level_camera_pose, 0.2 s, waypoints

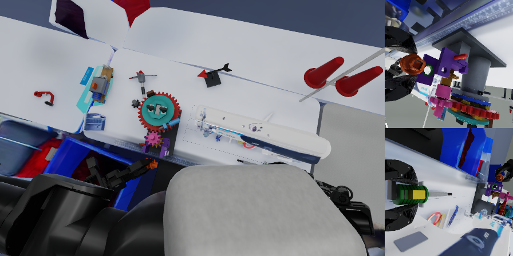R 336 836 -11, -80 47 37, 27 -27 93, 38. L -169 764 14, 83 28 48, 13 -94 33, 40. Camera 863, 0 98 20, 100 0 0
R584709247420547537527473593038 L458691253583528548513406533040

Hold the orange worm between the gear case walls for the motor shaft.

R584709247419546537526473593024 L459693255582525552506407535027
